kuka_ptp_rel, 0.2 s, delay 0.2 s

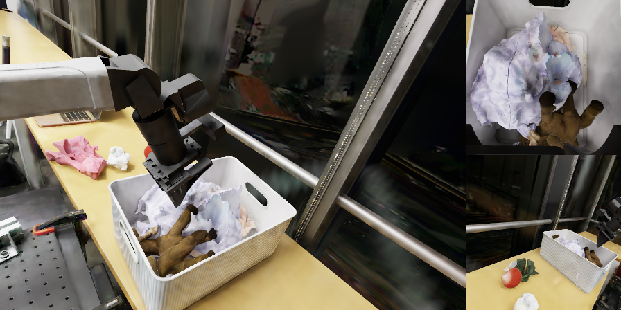R joints -5 126 135 -71 -4 -8, 483 -37 213, 48 3 -88, 6 -100 0, 54. Camera 281 -387 560, 62 62 -49, 77 -60 22

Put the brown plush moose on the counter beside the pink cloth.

PTP_REL {A1 0.02, A2 2.02, A3 -0.52, A4 2.37, A5 0.01, A6 0.02}
GRIP(53.8)
